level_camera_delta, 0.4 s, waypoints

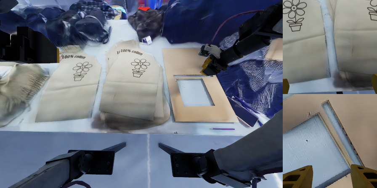R 325 323 313, -29 93 22, 47 -6 88, 39. L -268 136 175, -1 87 49, 100 2 -2, 93. Camera 452, -1 89 46, 100 1 0

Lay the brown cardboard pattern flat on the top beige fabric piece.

R508554542502443499488
